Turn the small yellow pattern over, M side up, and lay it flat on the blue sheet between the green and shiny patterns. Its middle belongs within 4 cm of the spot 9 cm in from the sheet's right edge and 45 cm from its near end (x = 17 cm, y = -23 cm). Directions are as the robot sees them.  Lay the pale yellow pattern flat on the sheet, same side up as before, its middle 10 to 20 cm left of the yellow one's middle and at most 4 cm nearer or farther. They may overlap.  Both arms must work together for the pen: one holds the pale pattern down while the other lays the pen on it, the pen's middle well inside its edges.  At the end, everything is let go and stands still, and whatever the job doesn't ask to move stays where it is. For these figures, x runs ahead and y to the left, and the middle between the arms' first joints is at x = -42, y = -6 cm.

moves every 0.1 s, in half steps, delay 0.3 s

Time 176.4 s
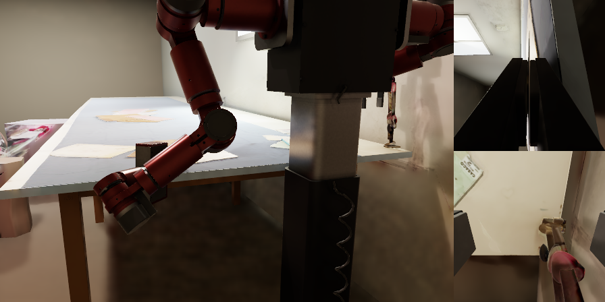C513 R647534595504600499594496535078e615511561 L459565486533510594497599490001e493533441

L500474500
L500478500
L502478501
L501474503
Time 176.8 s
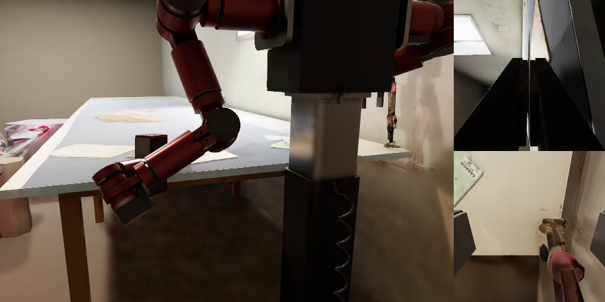C513 R647534595504600499594496535078e615511561 L459560485533510594497599490001e495532442

L499474502
L500478500
L500490500
hold
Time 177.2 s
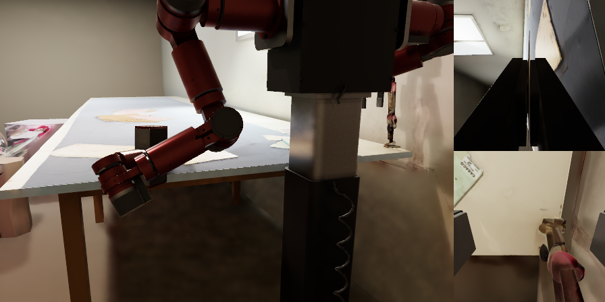C513 R647534595504600499594496535078e615511561 L460554486533510594497599490001e496532443

hold
hold
L500494519502502501500e499502510
L498478569508506501500e498508537
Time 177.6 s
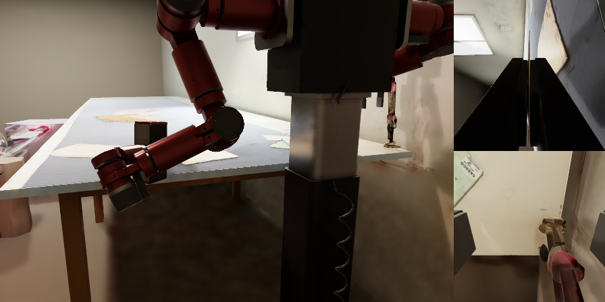C513 R647534595504600499594496535078e615511561 L460553486533510594497599490001e496532445

L500452626518510504500e498510571
L502416665527514509500e499508599
L506378679532514511500e498500615
L512348668536510512500e499490618
L518338637536508512500e501482606
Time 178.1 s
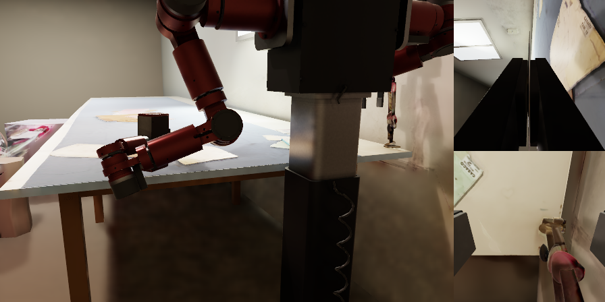C513 R647534595504600499594496535078e615511561 L459543510540501592493600502001e496533457

L519356595530506510500e500480582
L513406551519502506500e503486549
L507464517508500503500e502494520
L501494503
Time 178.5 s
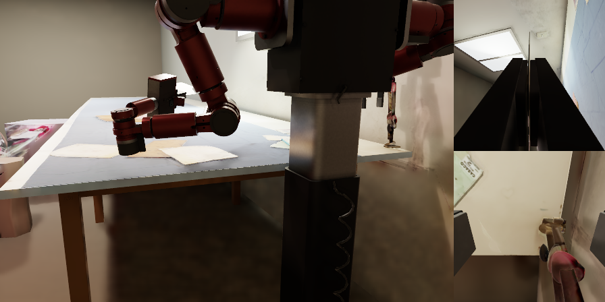C513 R647534595504600499594496535078e615511561 L462514538545484588487596524001e496532476

L499500502
hold
hold
hold
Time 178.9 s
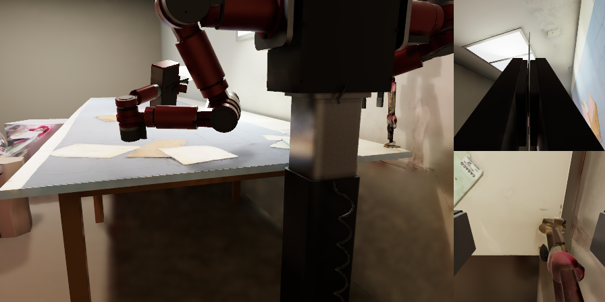C513 R647534595504600499594496535078e615511561 L463506542546480587485594529001e496530482

L499502504e498500499
L497502514497502497500e496502501
L497504528494504492500e491504501
L496508543493506489500e486504504
L498510556488508485500e482506504
L503512568485510482500e479506506
L510516579484512484500e476506509
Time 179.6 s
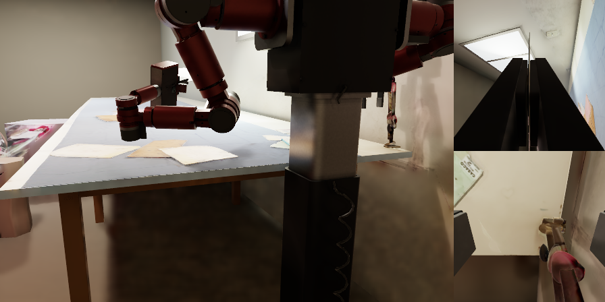C513 R647534595504600499594496535078e615511561 L462507547547481586490596527001e494531482

L517518588480512485500e472506510
L529522596475512486500e472506510
L543528600474512489500e470504513
L556532599473512493500e468504515
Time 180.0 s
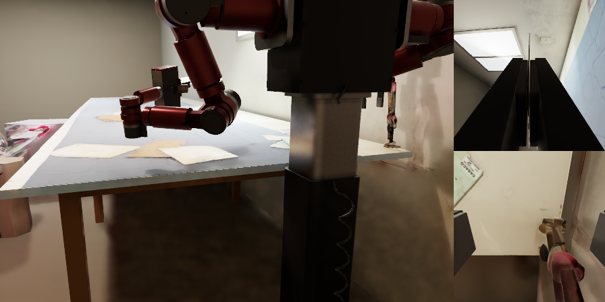C513 R647534595504600499594496535078e615511561 L463510563551485585504599514001e490532483

L567538596472512495500e468504515
L577544591473510499500e467502517
L584546585473508506500e467500518
L591550574473508510500e466498520
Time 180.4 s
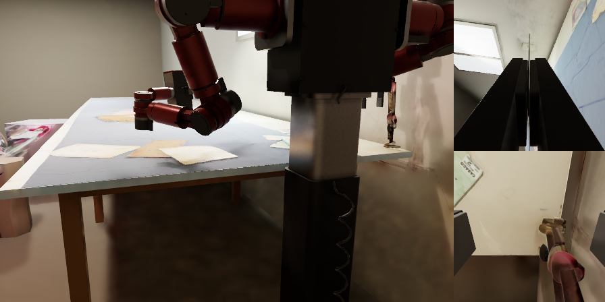C513 R647534595504600499594496535078e615511561 L475518588557501582513599490001e482533487

L595554563477506513500e468498519
L595556550482504515500e471496518
L593556537488504517500e473496518
L590554528489504520500e475494519
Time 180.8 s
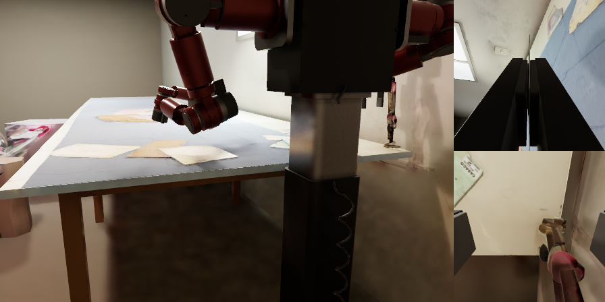C513 R647534595504600499594496535078e615511561 L494530606560521577507595469001e475533491

L585552518493504521500e479494520
L577548509500504519500e480494516
L571544502501504517500e483494513
L563540495501504515500e485494514
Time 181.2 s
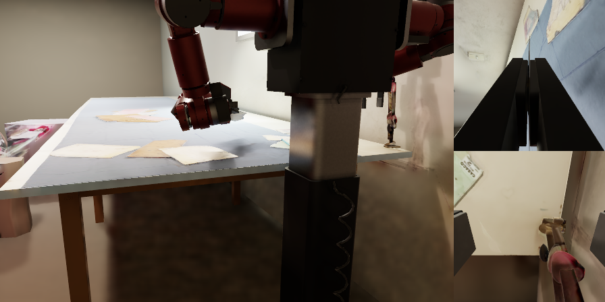C513 R647534595504600499594496535078e615511561 L514542613557535574493592462001e470532495

L555534493506504513500e486494510
L546530490504506512500e489496509
L535524489503506509500e493496508
L525516494504504506500e494498506
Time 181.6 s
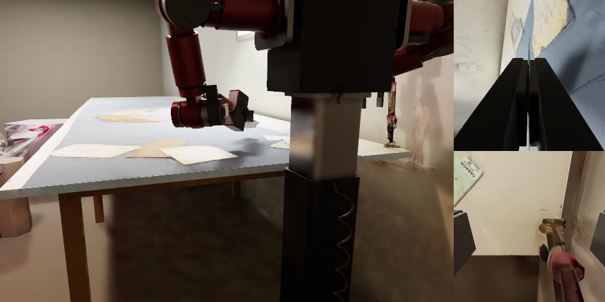C513 R647534595504600499594496535078e615511561 L528550613555539574482592465001e467530498

L515510494e497498503
L505504497e499500502
hold
hold
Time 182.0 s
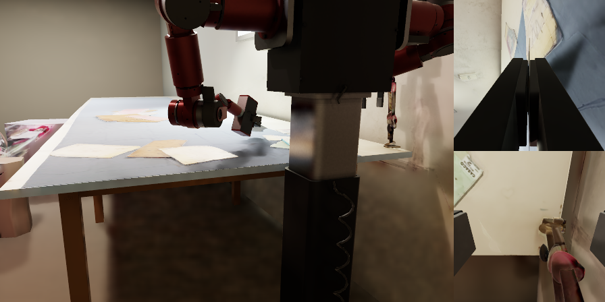C513 R647534595504600499594496535078e615511561 L533554611555540573476591467001e465530499

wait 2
L500504500
L501508498
L501508496
L499508496
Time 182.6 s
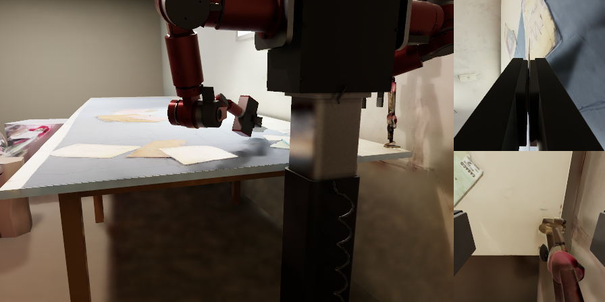C513 R647534595504600499594496535078e615511561 L534554611555540573476592467001e465530499

L499508497
L501508498
L501504498
L501504498502500501500
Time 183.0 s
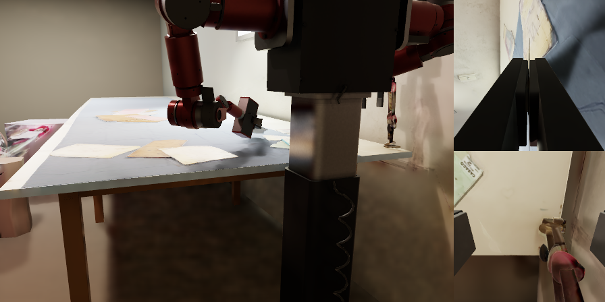C513 R647534595504600499594496535078e615511561 L534556610555540573476592467001e465530499

L501506498
L501506496
L501504498
L501504498
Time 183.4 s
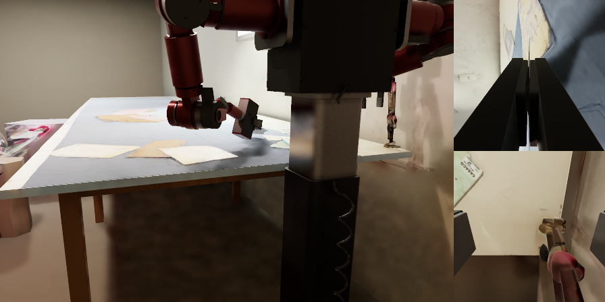C513 R647534595504600499594496535078e615511561 L534557610555540574476592468001e465530498

L501506498
L501506498
L501504498501500498500
L501504498
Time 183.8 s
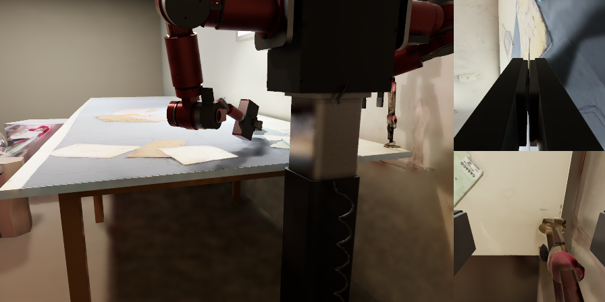C513 R647534595504600499594496535078e615511561 L534558610555540574476592468001e465531498

L499506497
L499506497
L500504500
hold
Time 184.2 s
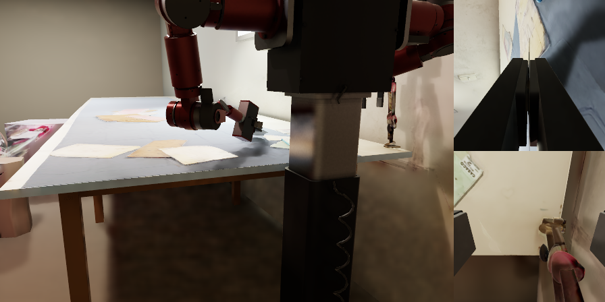C513 R647534595504600499594496535078e615511561 L534558609555539574477592469001e464531498

hold
hold
L500500500500500500540
L500500500500500500540
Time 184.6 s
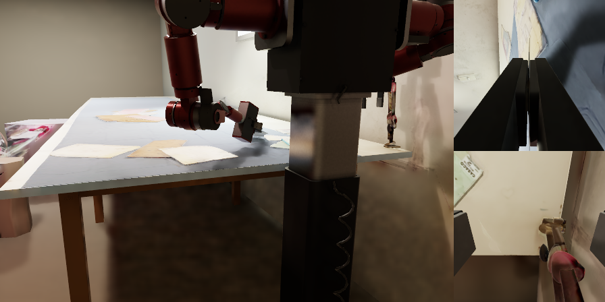C513 R647534595504600499594496535078e615511561 L534559609555539574477592468001e464531498

L500500500500500500540
L500500500500500500540
L500500500500500500525
L500500500500500500506
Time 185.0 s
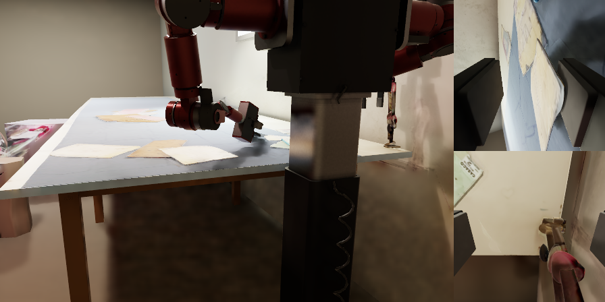C513 R647534595504600499594496535078e615511561 L534559609555539574477592468045e464531498

hold
hold
hold
hold
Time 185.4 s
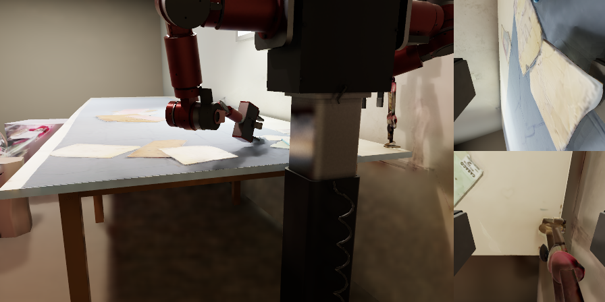C513 R647534595504600499594496535078e615511561 L534559609555539574477592468077e464531498

hold
L501506498489500509500
L501514498478500516500
L495500496487498508500
L489496488496500505500
L487504483497500503500
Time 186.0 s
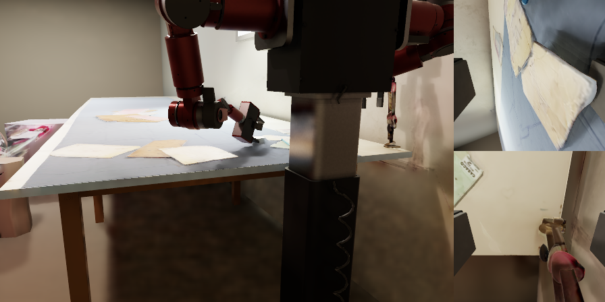C513 R647534595504600499594496535078e615511561 L534562608552550569470587460078e466531498

L490502491
L491494489
L488484485
L488486485e478502495
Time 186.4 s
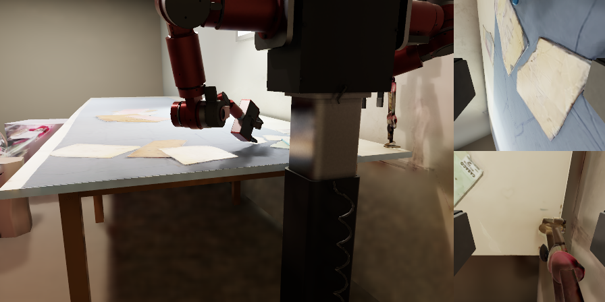C513 R647534595504600499594496535078e615511561 L532561606551552568469585458078e467531498

L490482491e480498502
L493476496
L497474497
L497478497
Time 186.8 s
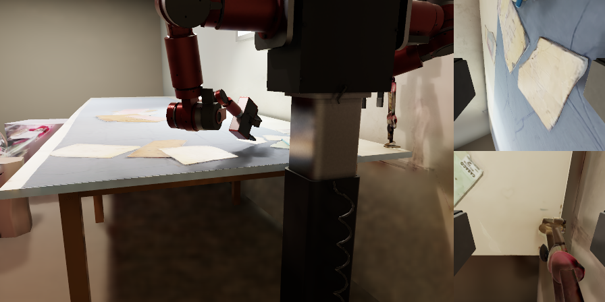C513 R647534595504600499594496535078e615511561 L530558603551552568469585458078e464531496

L498490499
hold
hold
hold
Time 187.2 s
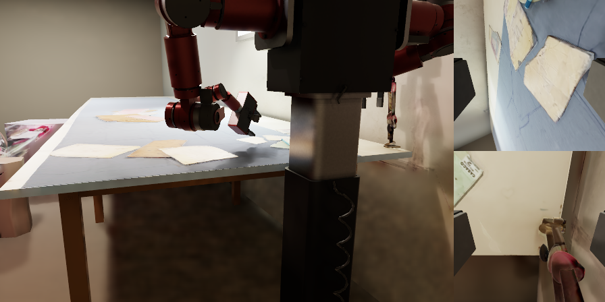C513 R647534595504600499594496535078e615511561 L529554603551552568469585458078e464531496

R502500501e500500500
R503498505501502496500e501502498
R505496510504504493500e503504497
R510496516506504489500e504506495
R512494521509506486500e506508496
R511492525512508483500e506510494
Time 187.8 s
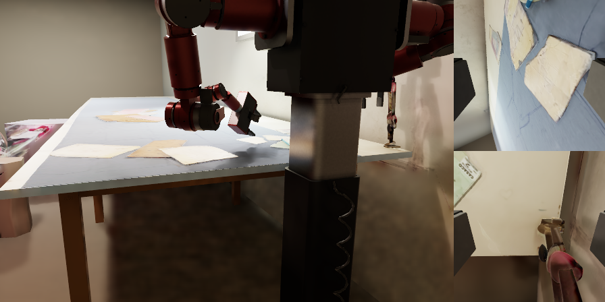C513 R648534596506600500594494534078e615511560 L529553603551552568469585458078e463531496

R511490531513508481500e507510492
R508486534515508480500e508510494
R505484537520510479500e509514490
R501484542521510480500e509514490
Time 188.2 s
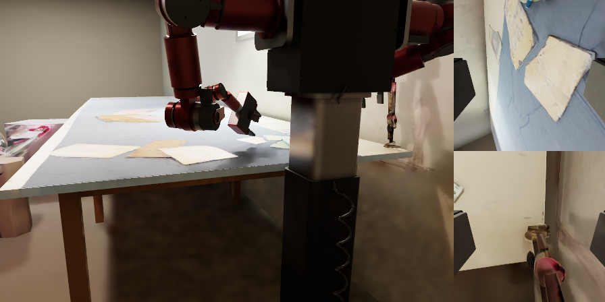C513 R650532602520598508594479527078e617513559 L529553603551552568469585458078e463531496

R494482544523508480500e511514491
R485480546525506481500e512514489
R479480546528506484500e511514487
R468482544530504487500e511516485
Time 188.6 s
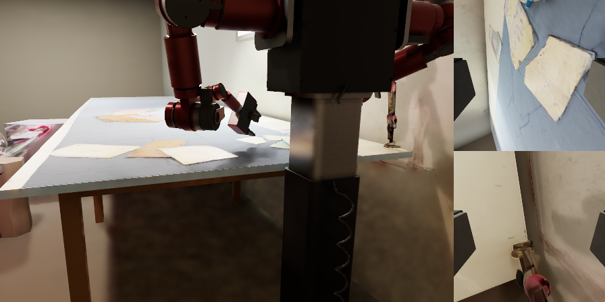C513 R650528610534592521592463515078e618516557 L529553603551552568469585458078e463531496

R456486544532502487500e512516483
R446488541533500490500e513516481
R437494536531498496500e512516483
R429500531530494499500e513514481
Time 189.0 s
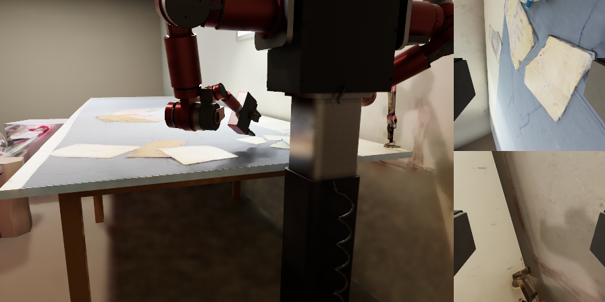C513 R643523622546578542586450499078e621519554 L529553603551552568469585458078e463531496

R420506524529492501500e511516478
R412514517528492505500e511514478
R406522509525490508500e511514478
R403530500522488509500e511514478
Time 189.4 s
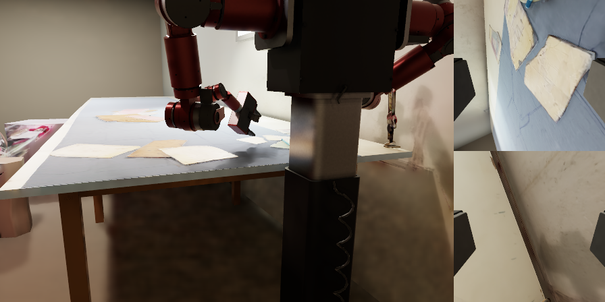C513 R626522630544565561587451489078e624522549 L529553603551552568469585458078e463531496

R402538491519486513500e512514477
R404544483516486516500e509512478
R408550474511488516500e509510478
R410554466509488518500e509510480
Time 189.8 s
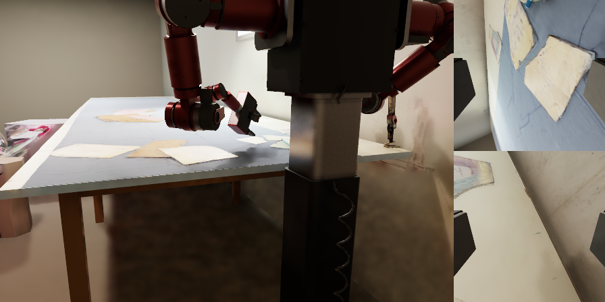C513 R604528631533556576592462489078e626525545 L529553603551552568469585458078e463531496

R416556460506486519500e509510478
R424558456503488518500e509510480
R432560452499490516500e506506481
R438556452499490516500e506506481
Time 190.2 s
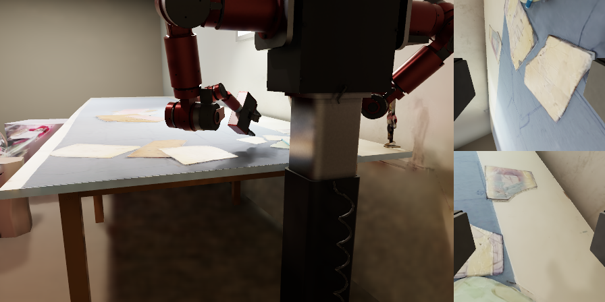C513 R586538625518554582597475495078e627527541 L529553603551552568469585458078e463531496

R446554453497492516500e506506483
R454550453496492513500e505504485
R463544458496494511500e504504487
R472538463495496509500e503504491
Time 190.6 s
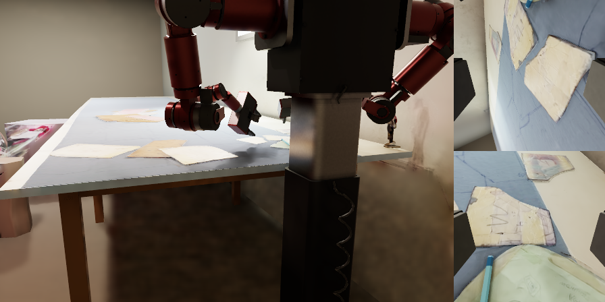C513 R569551613503556583599490503078e629529536 L529553603551552568469585458078e463531496

R478530470496496507500e503502492
R486520479498498506500e502502494
R493512489e501500496
R497504497e501500498
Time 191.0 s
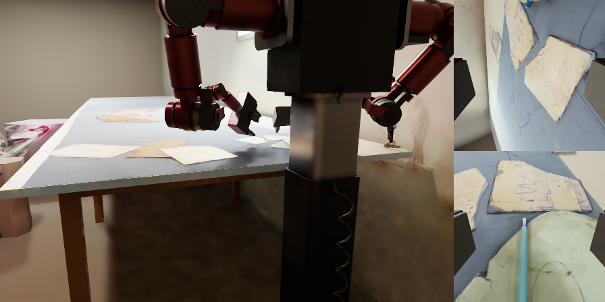C513 R562560605495558581600499507078e630529534 L529553603551552568469585458078e463531496

hold
hold
hold
hold
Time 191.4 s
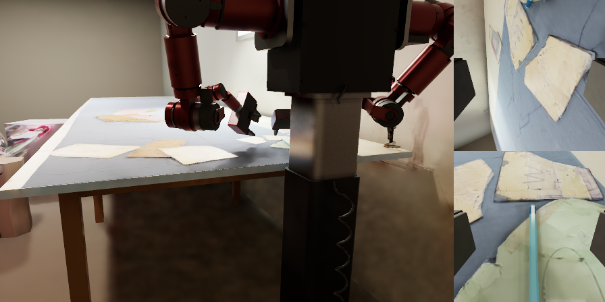C513 R561561603494559581600500507078e630530533 L529553603551552568469585458078e465532496

R500504500500500500460 L500500500476476471460
R500510500500500500460 L500500500452452440460
R502510501500500500474 L504496499451448431460
R502510501500498500492 L504496499451448431460
R502512501500498500495 L504498499451448431472e557500487
R502512501 L506496500451448431492e534498492
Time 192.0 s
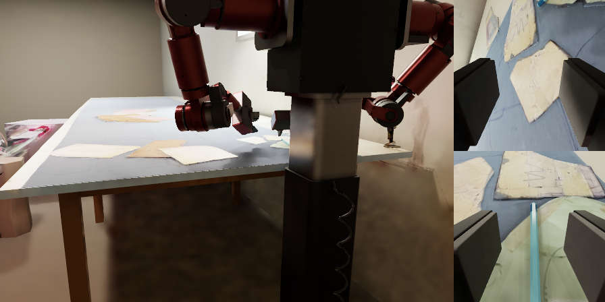C513 R561562603494559581600500507041e630530533 L528554603550553568506576436035e472533494

R502510501e504500514 L503500499451448433500
R502510501e506500515 L502498501451448433500
R501506503 L497502509474472464500e475500511
R502504501 L491508520497496495500e455498521
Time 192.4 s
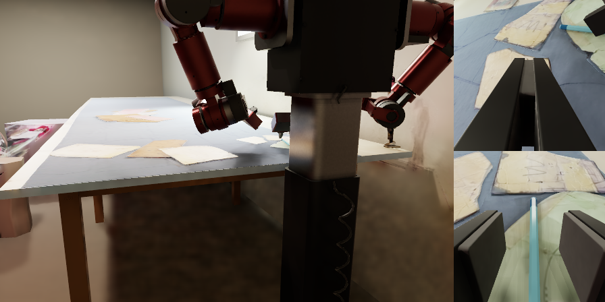C513 R561565603493559580600500508036e631530533 L529554603551553568571520432000e483533491

R502504501 L486512523
R500504500 L488510523502502501500
L492506516
R500502500 L491506516e469494517
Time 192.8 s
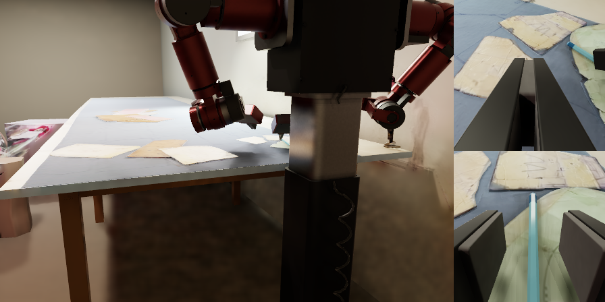C513 R562566603493559581600500508036e632530535 L528555606551553568580500440000e480532493

R500504500 L489508522501500498500e461492521
L486510525
R500502500e504498512 L488510523502502501500
Re504498514 L491504516
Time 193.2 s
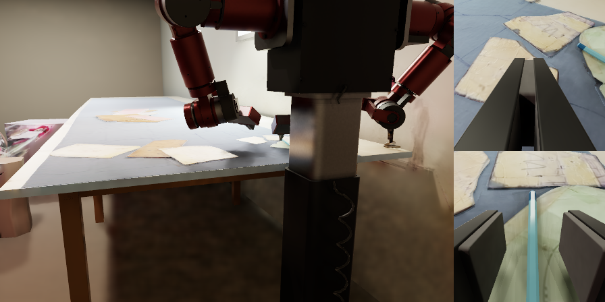C513 R562567603493559581600500508036e632530535 L526556610552551569580499440000e475530497

R501500503 L491506516
R502502501 L491508522503500499500
R502504501 L488508523e478486522
L489510522501502498500e479484525
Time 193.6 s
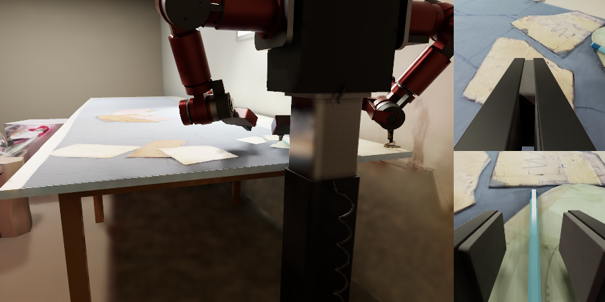C513 R562567603493559581600500508036e632530536 L524558614552551569579500439000e472528501

L491508516
L492506516
R500502500 L491506522
L490506524503502499500
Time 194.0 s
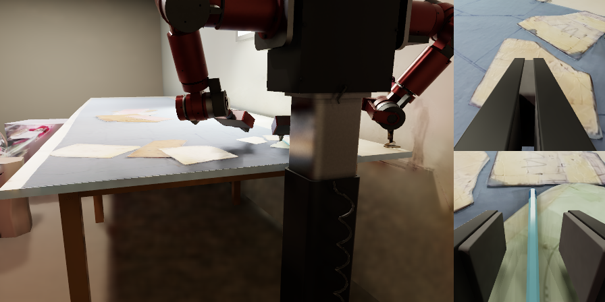C513 R562567603493559581600500508036e632530536 L521560619554549569579500439000e469525505

R500502500 L491506522
L492506516
R500502500 L495504515
L495506515
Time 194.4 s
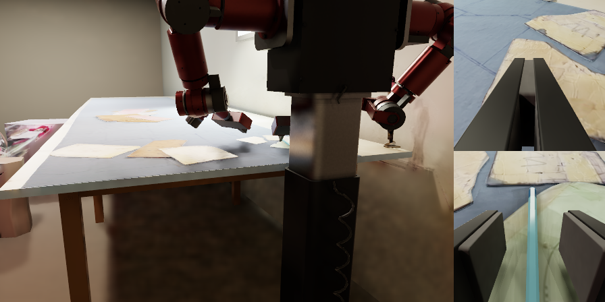C513 R562568603493559581600500508036e632530536 L519562623554548569578500438000e469522509

R500502500e503498511 L495506515
Re503498511 L496506513503500499500
R501500503 L496504511
R500502500 L497504508
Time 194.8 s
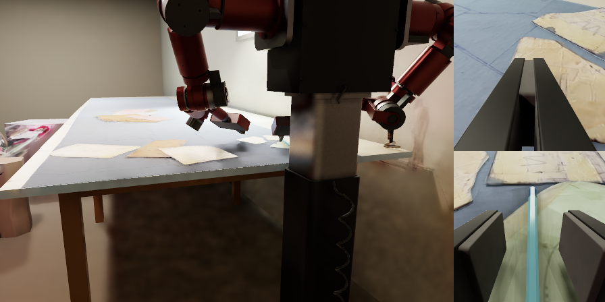C513 R562568603493559581600500508036e632530537 L518564627554548569578500438000e469519512

R498502499 L498504506
R500502500 L499508504
R500502500 L501508504
L501506504
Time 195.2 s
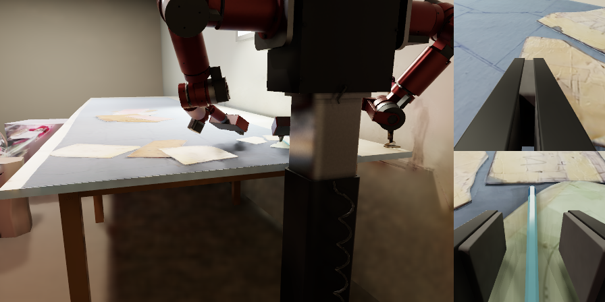C513 R562568603493558581600500508036e632530537 L517565628555547569578500438000e470517514

R500502500 L499506504
L499504504
L501504503
R500502500 L502504501
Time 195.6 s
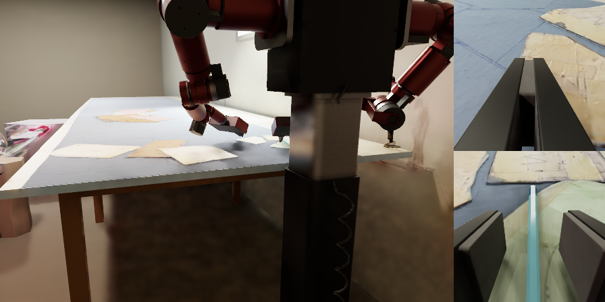C513 R562568603493559581600500508036e632530538 L516567629555547569578500438000e471515516

L503504499
L500504500
L500504500
R500502500 L502504501
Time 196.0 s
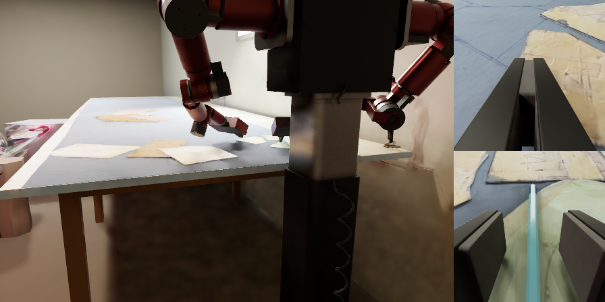C513 R562569603493559581600500508036e632530538 L516568629554547569579500438000e471514517

L502504501
L502504501
hold
R500502500e503498511 L500502500
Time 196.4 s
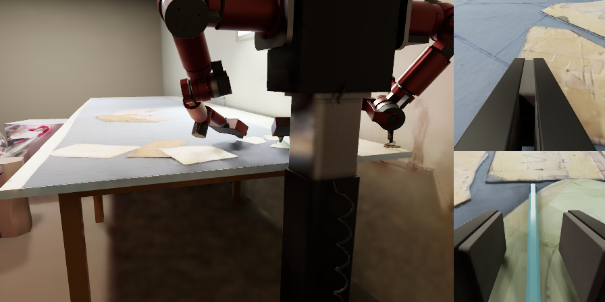C513 R562569603493559581600500508036e632530538 L516569629555547569579500438000e471513517

R500504500e503498511 L500504500
hold
R500504500 L502502501
R500504500 L502504501
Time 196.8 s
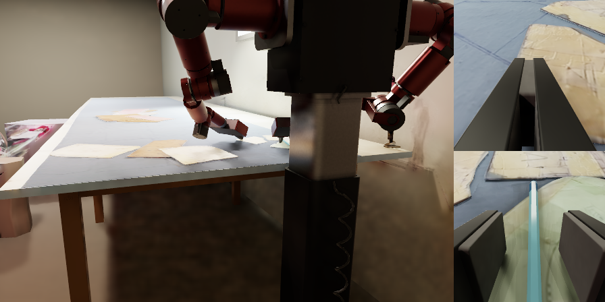C513 R562569603493559581600500508036e632529539 L516570629555547569579500438000e472513518

hold
hold
hold
hold
